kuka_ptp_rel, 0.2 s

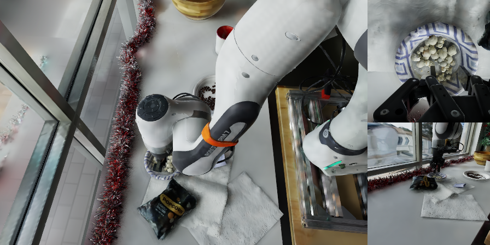R joints 9 29 -1 -127 1 156 15, 537 79 72, -1 0 -100, 10 99 0, 40. Camera 451 331 851, 4 -46 -89, -100 -9 0

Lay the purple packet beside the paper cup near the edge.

PTP_REL {A1 0.19, A2 -5.40, A3 -0.26, A4 -5.73, A5 -0.47, A6 0.65, A7 -2.44}
GRIP(80.5)
